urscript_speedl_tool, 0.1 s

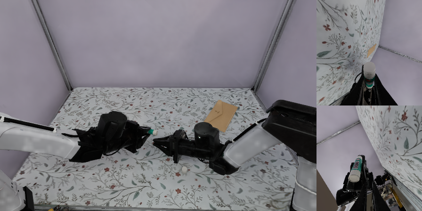R -13 523 411, -93 16 33, -1 90 -44, 12. L -50 510 451, 64 43 64, 11 -87 47, 18. Camera 646, -1 65 76, 100 2 0

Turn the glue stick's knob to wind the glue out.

speedl(in_tool([0.004, -0.002, -0.004, 0.02, 0.03, -0.05]), a=5) # right
rq_move(126) # right
speedl(in_tool([0.006, 0.000, -0.001, 0.00, 0.00, 0.00]), a=5) # left
rq_move(255) # left
